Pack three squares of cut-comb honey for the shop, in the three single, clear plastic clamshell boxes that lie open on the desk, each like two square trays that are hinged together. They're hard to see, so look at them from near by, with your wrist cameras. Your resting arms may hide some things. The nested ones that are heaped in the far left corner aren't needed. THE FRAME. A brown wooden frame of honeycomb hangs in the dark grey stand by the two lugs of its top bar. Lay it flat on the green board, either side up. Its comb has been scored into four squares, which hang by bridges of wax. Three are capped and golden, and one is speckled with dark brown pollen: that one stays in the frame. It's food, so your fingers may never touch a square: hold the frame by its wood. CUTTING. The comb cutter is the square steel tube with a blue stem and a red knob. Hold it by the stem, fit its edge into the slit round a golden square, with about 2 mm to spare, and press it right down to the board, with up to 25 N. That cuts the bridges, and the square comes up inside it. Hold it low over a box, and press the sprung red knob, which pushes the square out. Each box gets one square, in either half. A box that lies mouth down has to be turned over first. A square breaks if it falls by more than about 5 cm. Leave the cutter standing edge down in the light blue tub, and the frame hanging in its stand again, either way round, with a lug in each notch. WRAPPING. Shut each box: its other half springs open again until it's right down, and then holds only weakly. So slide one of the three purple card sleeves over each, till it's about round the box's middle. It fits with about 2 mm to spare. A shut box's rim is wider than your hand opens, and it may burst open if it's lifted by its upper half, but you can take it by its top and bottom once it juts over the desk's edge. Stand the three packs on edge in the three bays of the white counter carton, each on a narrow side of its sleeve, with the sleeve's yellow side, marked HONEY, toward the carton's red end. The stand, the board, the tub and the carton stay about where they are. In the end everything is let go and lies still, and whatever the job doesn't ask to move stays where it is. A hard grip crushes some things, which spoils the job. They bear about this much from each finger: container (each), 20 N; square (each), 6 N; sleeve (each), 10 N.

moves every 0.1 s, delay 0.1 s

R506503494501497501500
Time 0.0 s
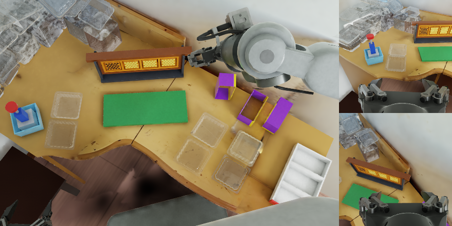C568 R522677372476583551591502541090e624610298 L408714279502558582600496501090e445671142

R513506489502494501500
R528514476504487503500
R539520466506482505500
R544534463509489507500
R529521474509491508500e530547420
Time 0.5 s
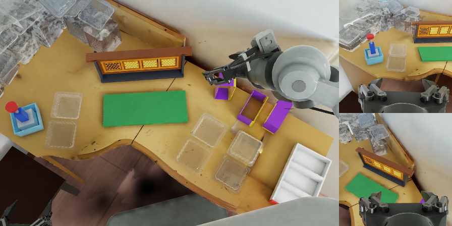C568 R533682364461575553580499560090e637619279 L408714279502558582600496501090e445671142

R519515478502495506500e516526448
R516509490497500501500
R508507495497499498500
R504505496496499497500e499482504
R503504498494499495500e498477508
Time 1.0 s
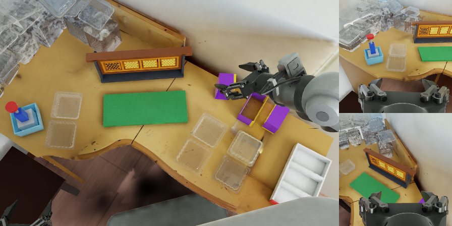C568 R537685359454572553577502564090e644626262 L408714279502558582600496501090e445671142

R518520483497492497500e495424485
R530540470499487499500e490401472
R543558460501483498500e485394471
R550574451501481496500e482409484
R554582446499484494500e484442498
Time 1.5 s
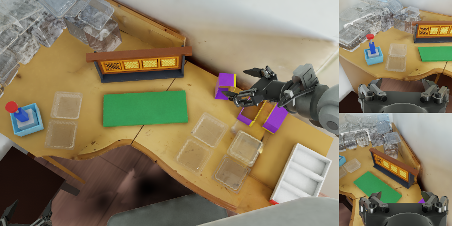C568 R543692354444566550568502573090e643609255 L408714279502558582600496501090e445671142

R551578455497492495500
R537564469498496499500
R530563474498497500500
R527564475499498500500
R525562476
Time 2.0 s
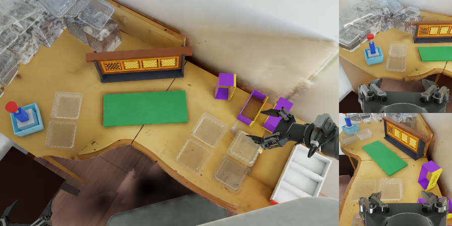C568 R563725338440568542556499583090e641601259 L408714279502558582600496501090e445671142

R524561475498499501500
R519552479
R517545483499499500500
R510529489
R508520492
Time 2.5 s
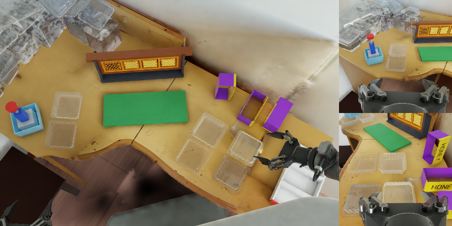C568 R573750329438567540555500584090e642615265 L408714279502558582600496501090e445671142

R503508496
R502504498
hold
hold
R493509504500499499500
R487515508
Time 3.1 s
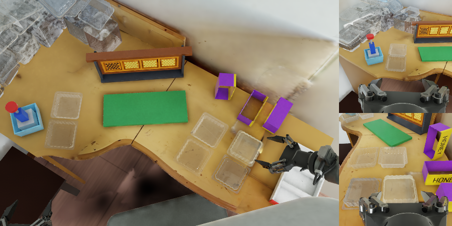C568 R574754327439568540554500584090e643618266 L408714279502558582600496501090e445671142

R485512509
R487509509
R489509508501499500500
R490508507
R493506506
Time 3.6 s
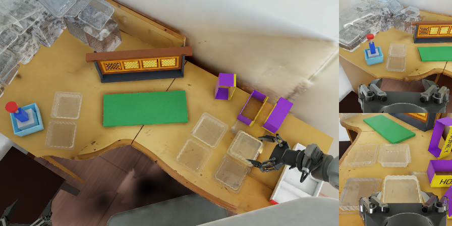C568 R568760330438568539553500585090e643626267 L408714279502558582600496501090e445671142

R495504505
R496504506
R495504506
R495504505
R495504505
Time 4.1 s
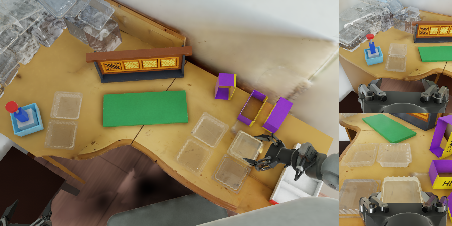C568 R565763332438568539553500585090e642630268 L408714279502558582600496501090e445671142

R497503504500500500495
R498501503500500500495
R500500503501500500495
R500499502501500500495
R500500502500500500495
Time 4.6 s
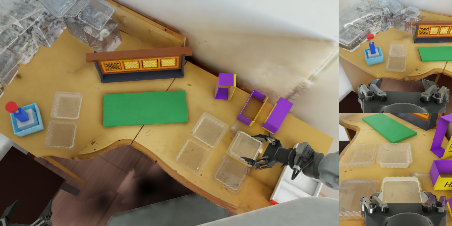C568 R564764332438568539553500585085e642632268 L408714279502558582600496501090e445671142

R500500501500500500495
R500499501500500500508
R500499501
hold
hold
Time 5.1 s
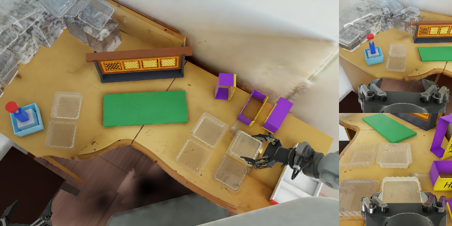C568 R564764333438568539553500585085e642631268 L408714279502558582600496501090e445671142

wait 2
R502483503
R504466505
R505456508
R506456507501501500500
R506460508503501499500
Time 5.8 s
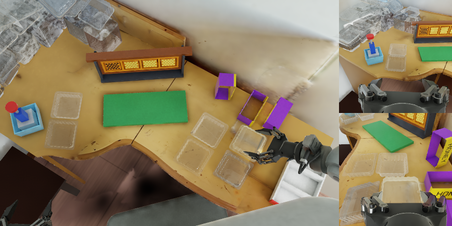C568 R565751335438568539554500584085e643622266 L408714279502558582600496501090e445671142

R506465509505500497500
R505474513510500493500
R504481515514500490500
R501484512515500490500
R501484512515500490500
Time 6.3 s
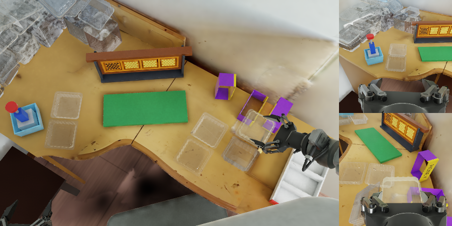C568 R568735343447566554553476581085e642610263 L408714279502558582600496501090e445671142

R501486511514499490500
R501486511515499490500
R500488509515500491500
R498491505514500491500
R496496499514500490500
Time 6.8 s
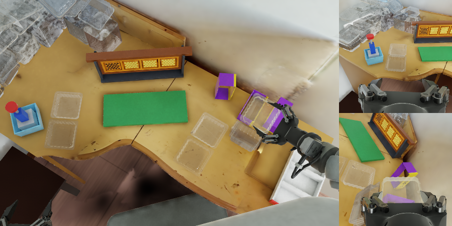C568 R570727350458557570546447571085e642610263 L408714279502558582600496501090e445671142

R495498496514500491500
R493502492513499491500
R493503492513499491500
R493503491513499491500
R494504491514500491500
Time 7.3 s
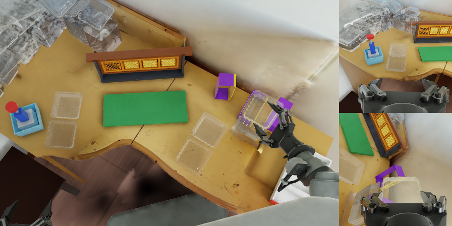C568 R569724350467541585534421552085e643620266 L408714279502558582600496501090e445671142

R494505491514500491500
R493505491513500491500
R495505493507500495500
R496506495
R499502498
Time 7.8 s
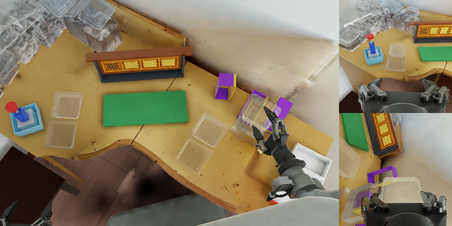C568 R567724347472527592522408533085e642633268 L408714279502558582600496501090e445671142

hold
hold
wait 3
R495502492
R490503485
R486504480
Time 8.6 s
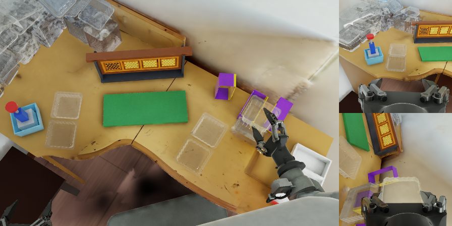C568 R566724345472526592522408533085e642634268 L408714279502558582600496501090e445671142

R485503480
R485504480
R486504480
R486504480
R485503480
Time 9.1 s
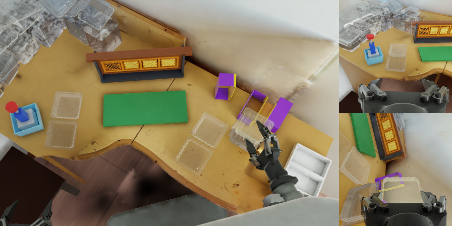C568 R561726335472526592522408533085e641640268 L408714279502558582600496501090e445671142

R485505480498499502500
R485507480496499503500
R488512482492500505500
R489517483489500508500
R493520490490500507500
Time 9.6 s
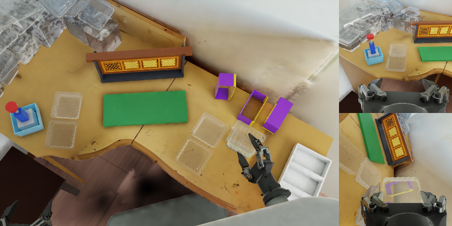C568 R554730326470531590526412540085e641645267 L408714279502558582600496501090e445671142

R497523495492500505500
R499522499495500503500
R500519501496500502500
R500515502497501503500
R500507502
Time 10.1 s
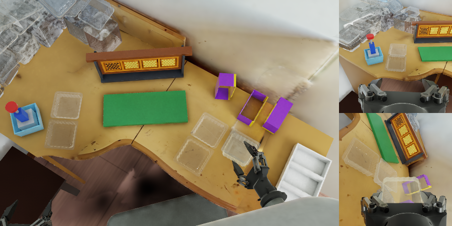C568 R553741324467540585533420550085e640647267 L408714279502558582600496501090e445671142

R499506502499500501500
R499507501498500501500
R500507502
R500507502498500502500
R500507502
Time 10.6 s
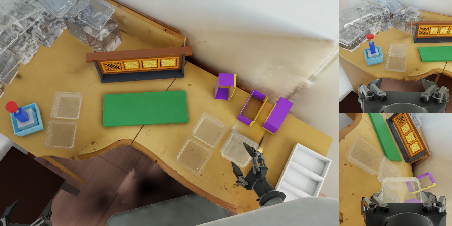C568 R553745323466542584534422552085e640648267 L408714279502558582600496501090e445671142

R500506503499500501500
R500505502
R500502502
R500500502
R499499502
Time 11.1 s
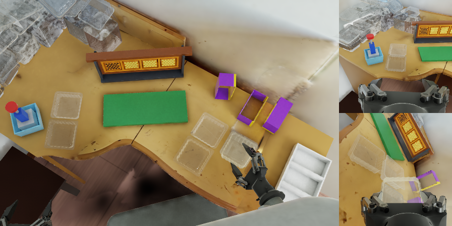C568 R553747324466543584534423554085e639649267 L408714279502558582600496501090e445671142

R499499502
hold
hold
hold
hold
R500500500500500500490 L502502508500499502460
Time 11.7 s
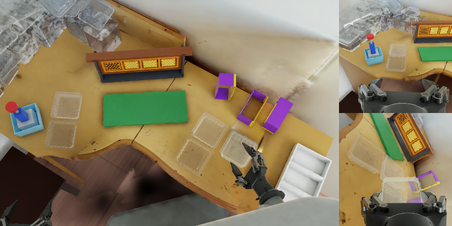C568 R553747324466543584535423554085e639649267 L408714279502558582600496501090e444671142

L503503516500499504460
R500500500500500500491 L510505534500499507463e475518518
R500500500500500500491 L512508548500497511482e465529531
R500500500500500500491 L519508558500499513493
L520509561500499513500
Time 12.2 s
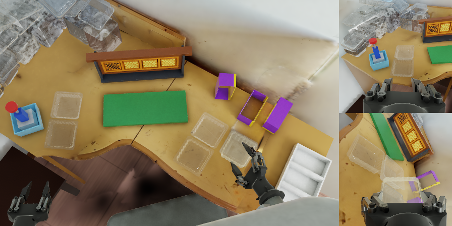C568 R553747324466543584535423554084e639649267 L410717297486557581599513507043e428678156

L520514560500501516500
L519517560499502519500e411495598
L518516560500505520500e435497602
L515514561502507522500
L514515560502509523500
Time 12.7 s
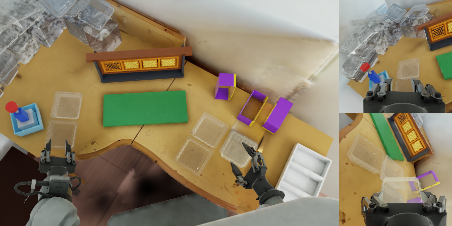C568 R553747324466543584535423554084e639649267 L416722325472551582591541505043e392678191

L513514559502510524500e486494584
L511512558504511525500
L511512555505511525500
L508515550505511525500
L507513550506512525500
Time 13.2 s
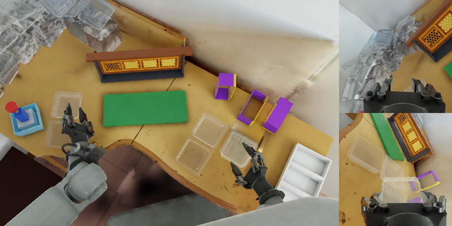C568 R553747324466543584535423554084e639649267 L422727355470531590565576495043e388679227

L506513547507513525500
L506513545507514525500
L505513543507513524500
L504511543508512523500
R500500500500500500514 L502510536506510520500
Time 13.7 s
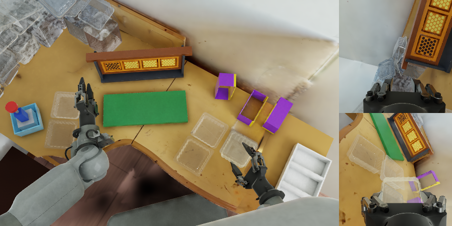C568 R553747324466543584535423554084e639649267 L428732381488506599521598496043e394679247

R500500500500500500506 L499509528504508517500
L499505519503505511500e511504511
L499504512502503506500e509505505
R501495497 L498503505
R503490494 L498502501
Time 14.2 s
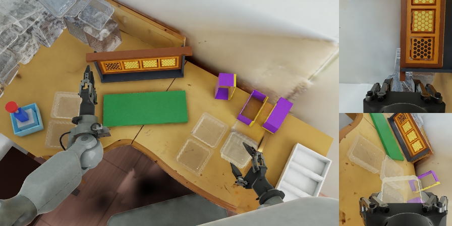C568 R553747324466543584535423554089e639649267 L428734390497500600503600500043e400680255

R503493495
R502499496
R501500498
R501500498
R500500498
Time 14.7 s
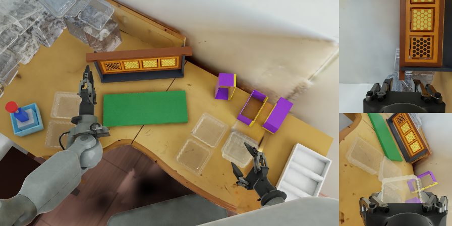C568 R554744323466543584535423553089e640647267 L427735390497500600503600500043e400680255

hold
hold
hold
R504487490
R507473482
R510468476
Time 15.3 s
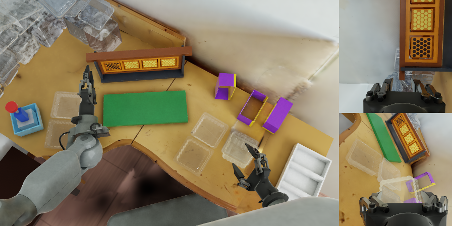C568 R554741321465542584535423553089e641644267 L427735390497500600503600500043e400680255

R511466476
R511467475
R511466475
R504469494502501497460
R497472513506501494460
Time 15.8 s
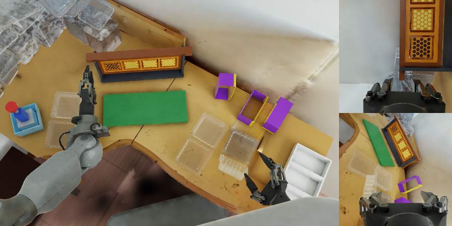C568 R559723310466542584534422553083e642630267 L427735390497500600503600500043e400680255

R485473537512500493465
R479474553516500491484
R474476561517500492494
R473480561516500493500
R474487562515500493500
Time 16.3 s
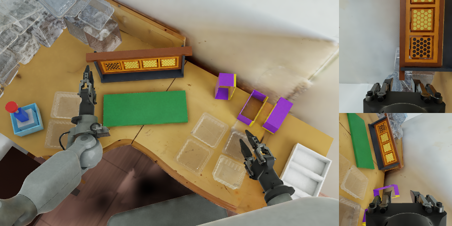C568 R549711332472525593519407531043e641638269 L427735390497500600503600500043e400680255

R473491563514500493500
R474498564513498496500e481535528
R485499540508499498500e486518525
R492497516504499500500
R498498504
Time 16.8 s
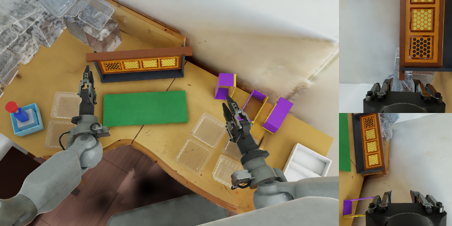C568 R539709353471511595512402516043e636651276 L427735390497500600503600500043e400680255

R500500502
hold
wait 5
Re496494513
Re492488526
R498497502e489485532
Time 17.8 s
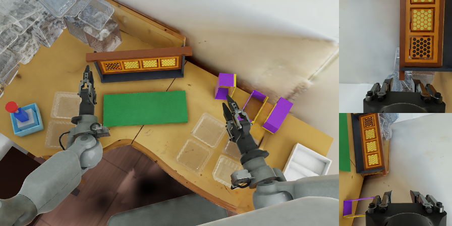C568 R540710353471512595512402516043e634649280 L427735390497500600503600500043e400680255

R498496503e486484534
R501496503e484483535
R504495504e483482535
R505494505
R506496504
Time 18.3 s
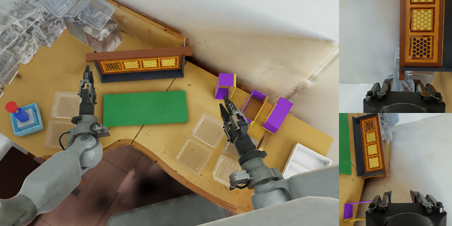C568 R538710353469512594513402516043e630645290 L427735390497500600503600500043e400680255

R507499502e492490516
R505499501e492491515
hold
R502500500
R502501499
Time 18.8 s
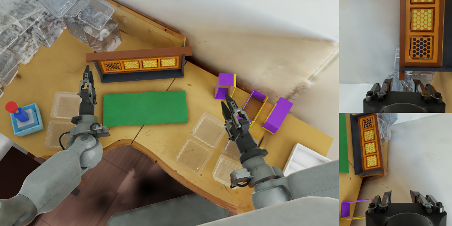C568 R539709354470511595512402515043e628643294 L427735390497500600503600500043e400680255

hold
hold
hold
hold
hold
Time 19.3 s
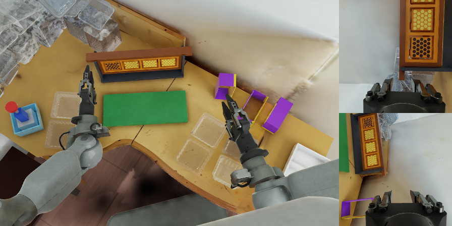C568 R539709354471511595512402515043e627643295 L427735390497500600503600500043e400680255

R498503506
R495506512
R489513526501500499500
R484519537
R480522545503500498500
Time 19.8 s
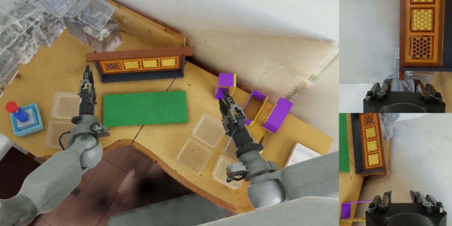C568 R537714361471512595512402515043e623645298 L427735390497500600503600500043e400680255

R478523548504500497500e471523522
R477525548505500497500e468525520
R478526547505500496500
R478526544505500495500
R479523542506500495500
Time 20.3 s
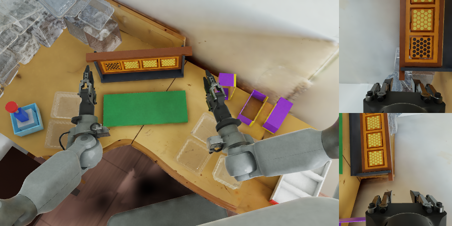C568 R527725385472506596506400508043e608655309 L427735390497500600503600500043e400680255

R482520534505500496500
R486517527504501497500
R491512517503501498500
R494509510
R497506504
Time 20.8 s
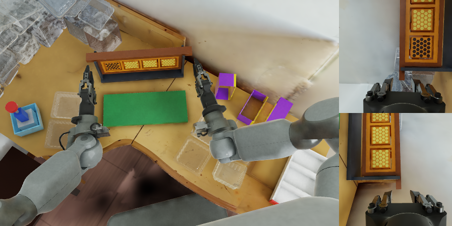C568 R520732399473499596501400500043e594663313 L427735390497500600503600500043e400680255

R499503501
R501502499
R501502500
R501502500
R501502500
hold
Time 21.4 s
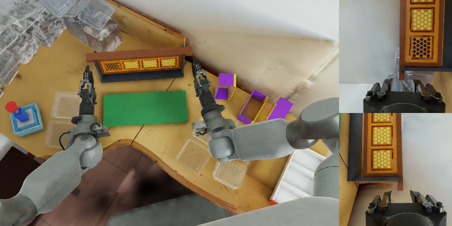C568 R519733400473499596501400500043e593664314 L427735390497500600503600500043e400680256

hold
hold
hold
R496500511500499499488 L499500512500499501500
R492499519500499499488 L498500522
R493495516502499499492 L497497519
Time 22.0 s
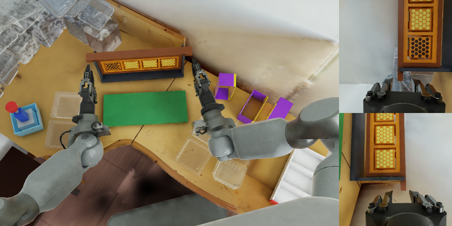C568 R519735402473501596500400501036e592664314 L428736393496501600502600500043e401681257

R493495514 L494497516500499501487
R494498514 L496499515500499500487
R494497514 L499497515500500500491
R496497509 L497498509
R497497507 L496498508
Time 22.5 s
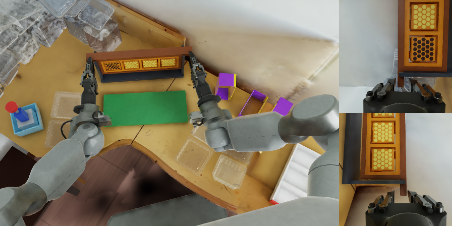C568 R516734408473500596499400500031e588664316 L427735400496501600502600499030e406681262

R497497507e492495506 L498499508
R497496508e491494506 L499498508
R495496508 L498498508
R497497507 L498498508
R497498507 L498498508e506503502
